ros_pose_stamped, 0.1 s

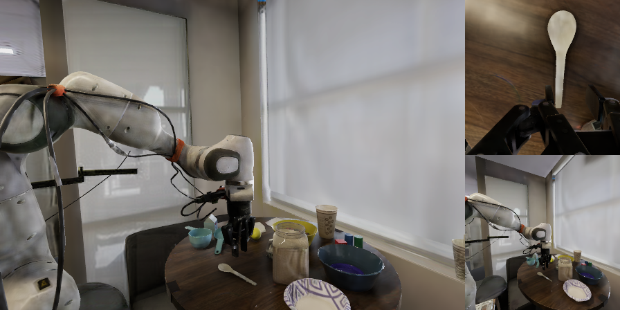R 479 35 85, -2 0 -100, 92 39 -2, 40. Camera 167 -556 418, 45 89 -6, 89 -45 -3
pose: {position: {x: 0.4794, y: 0.0352, z: 0.0848}, orientation: {x: -0.554, y: -0.832, z: 0.008, w: 0.009}}
gripper: {position: 0.0404}

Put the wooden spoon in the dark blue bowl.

pose: {position: {x: 0.4760, y: 0.0379, z: 0.0744}, orientation: {x: -0.560, y: -0.829, z: 0.002, w: 0.000}}
gripper: {position: 0.0401}
